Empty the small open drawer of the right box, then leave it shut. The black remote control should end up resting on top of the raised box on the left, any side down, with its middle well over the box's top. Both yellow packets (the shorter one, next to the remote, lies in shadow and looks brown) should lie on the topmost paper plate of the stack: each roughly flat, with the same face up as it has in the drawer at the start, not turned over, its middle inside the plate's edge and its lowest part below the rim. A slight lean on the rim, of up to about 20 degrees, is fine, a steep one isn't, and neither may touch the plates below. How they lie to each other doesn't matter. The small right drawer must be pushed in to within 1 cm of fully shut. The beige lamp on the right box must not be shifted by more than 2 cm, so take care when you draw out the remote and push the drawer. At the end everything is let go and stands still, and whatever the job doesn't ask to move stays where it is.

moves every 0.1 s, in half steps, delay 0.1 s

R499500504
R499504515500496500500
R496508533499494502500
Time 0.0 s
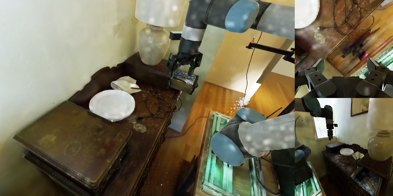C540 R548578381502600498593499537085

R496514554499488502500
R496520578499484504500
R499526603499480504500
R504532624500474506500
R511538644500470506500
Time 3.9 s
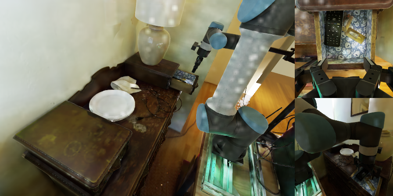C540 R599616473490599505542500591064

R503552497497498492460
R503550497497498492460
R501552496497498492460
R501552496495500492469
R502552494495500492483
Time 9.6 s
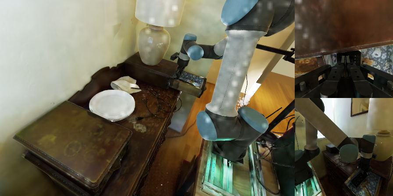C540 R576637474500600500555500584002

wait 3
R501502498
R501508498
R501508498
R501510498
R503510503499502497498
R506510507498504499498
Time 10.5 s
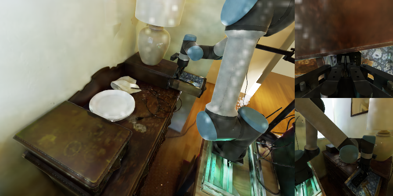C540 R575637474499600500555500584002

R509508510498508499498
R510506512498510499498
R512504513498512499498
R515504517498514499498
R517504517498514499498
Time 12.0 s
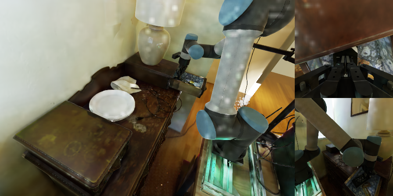C540 R580638480500600500567500574002

R507474503500502500540
R512470496497502497540
R516468491495502496540
R518472486493502495540
R521476484493500497534
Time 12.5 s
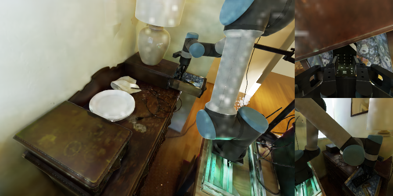C540 R581636480500600498568501574036

R521478484493500497522
R518480486494500498522
R517484489494500498510
R514484491
R514484492
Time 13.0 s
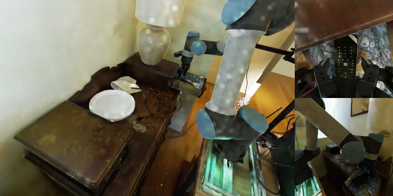C540 R583633477501600494568503574064

R514484492
R514486492
R514490492
R512494492
R512496492
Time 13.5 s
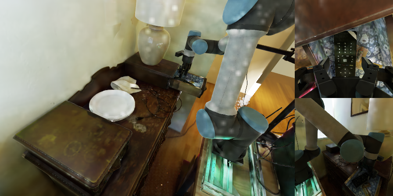C540 R584632476502600493567504574064

R510496491
R510496491
R509498493
R509498493
R509498493
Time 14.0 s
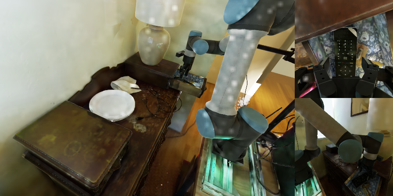C540 R585632475502600493567504574064

R509498493
R509498493
R509498493
R509498493
R509498493
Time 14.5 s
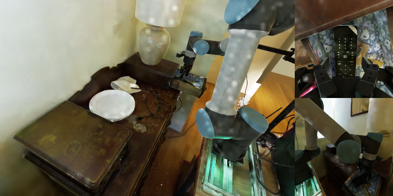C540 R586632474502600493567504574064

R508498495
R506498496
R506500496
R505500498
R503502497
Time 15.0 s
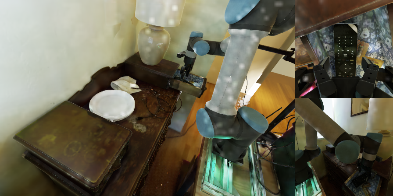C540 R587633474502600493567504574064

R500500500
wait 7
R489518511
R468554528503502503500
R458574537
R461566534
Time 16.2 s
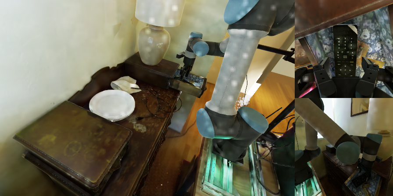C540 R586635475502600494568503573064

R472548523
R482530514
R491516507
R494510504
R497506503
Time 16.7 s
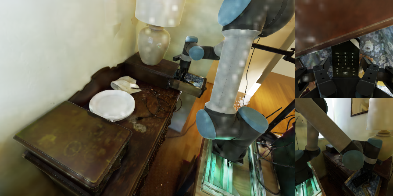C540 R582641478501600495568503573064

R497504503
hold
hold
hold
hold
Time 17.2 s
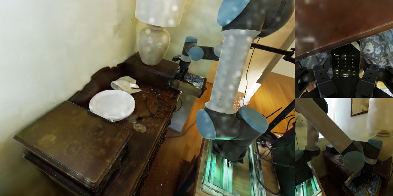C540 R582642478500600495568503573064

hold
R501498498500500500460
R501498498500500500460
R501498498500500500460
hold
R501494498500500500460
